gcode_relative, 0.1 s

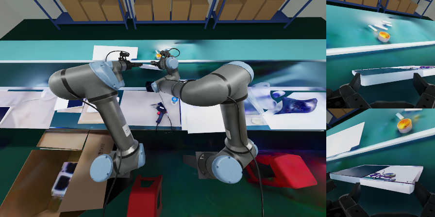R 803 72 133, 66 42 -63, 12 -88 -46, 88. L 832 242 126, 69 -53 -49, -42 -85 32, 88. Camera 67 0 771, 42 1 -91, 1 -100 -1

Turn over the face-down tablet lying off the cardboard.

T1 G91 G1 X-7.1 Y1.4 Z-6.9 A0.7 B4.3 C0.0 S87.6
T2 G91 G1 X-7.7 Y0.9 Z-6.1 A0.5 B2.8 C-0.1 S87.6
